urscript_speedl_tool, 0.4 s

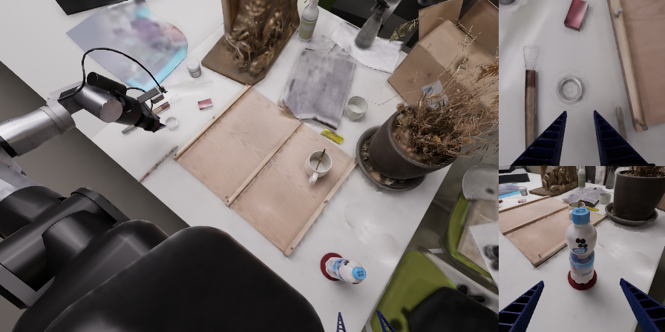R 293 718 -176, -4 38 93, 100 0 5, 102. L -331 787 441, 30 90 32, 63 7 -77, 39. Camera 879, 0 95 32, 100 0 0

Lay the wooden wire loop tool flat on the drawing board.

speedl(in_tool([0.000, -0.002, 0.000, 0.00, 0.01, 0.00]), a=5) # right
rq_move(1) # right
speedl(in_tool([-0.089, -0.213, 0.005, 0.13, -0.51, 0.09]), a=5) # left
rq_move(163) # left
